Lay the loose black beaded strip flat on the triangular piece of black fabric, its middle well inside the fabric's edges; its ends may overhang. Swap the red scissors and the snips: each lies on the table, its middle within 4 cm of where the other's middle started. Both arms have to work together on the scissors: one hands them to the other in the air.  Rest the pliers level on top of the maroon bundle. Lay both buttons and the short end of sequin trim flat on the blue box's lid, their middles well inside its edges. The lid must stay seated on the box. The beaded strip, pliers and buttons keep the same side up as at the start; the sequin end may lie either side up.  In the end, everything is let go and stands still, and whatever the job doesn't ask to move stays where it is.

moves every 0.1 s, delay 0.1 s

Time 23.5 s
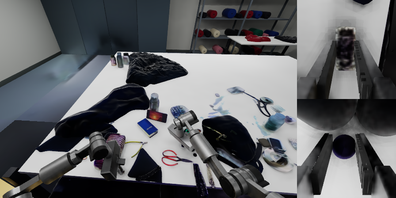C537 R554685372529591530568503427019e565615288 L466685333525597504511501401015e398626282 E500537

R471466518508484498504 L514466532506486490500e508500500
R471466519508484498500 L513465533506486491500
R471466519508484498490 L513465532505486490500
R471465519508484497490 L514465532505486490500
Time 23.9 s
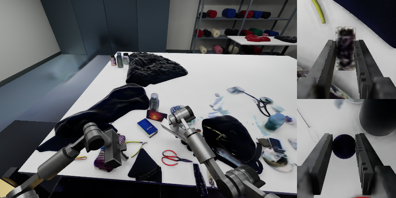C537 R542672379523586545582507444019e562614287 L470673344535592516531505405015e400626283 E500537

R484481510504492498504 L508481519503492495500
R496496502 L502496504
R500500500500500500490
hold
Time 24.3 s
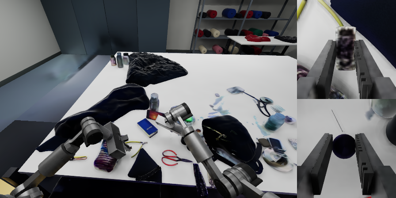C537 R537667382520584550587508451019e561613287 L473667350538590522538507408015e402625284 E500537

R500499500500500500504
hold
R498500502501498500490e501502499
R490501508503494500490e503502500
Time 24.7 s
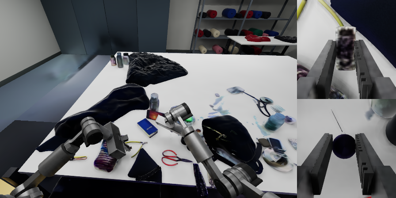C537 R536666383519583552588509453019e561614287 L473667350538590522538507408015e402625284 E500537

R481501515506489499504e505501502
R473502520508484498500e506501503
R468504523509481497490e508500505
R465507522509479497490e509500506
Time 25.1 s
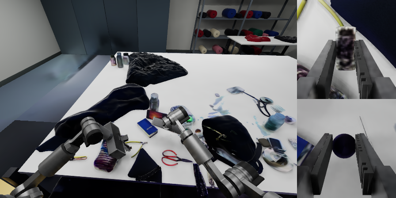C537 R526668390509577563596510474019e564614288 L473667350538590522538507408015e402625284 E500537

R464509520510478497504e510500506
R466510518510479497500e512500506
R470511515510480497490e512500507
R476511512509482498490e512500506
